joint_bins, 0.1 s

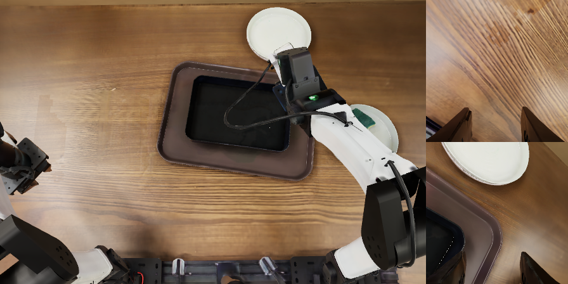R joints 17 99 65 -18 24 -20, 438 -181 134, 66 -22 -72, 28 -81 51, 41. L joints 37 89 69 -71 1 -12, 212 408 136, 2 -3 -100, 77 -63 4, 36. Camera 29 29 904, 31 0 -95, -1 -100 0

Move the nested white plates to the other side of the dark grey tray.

125 133 137 122 122 112 107 127 128 128 128 128 128 99
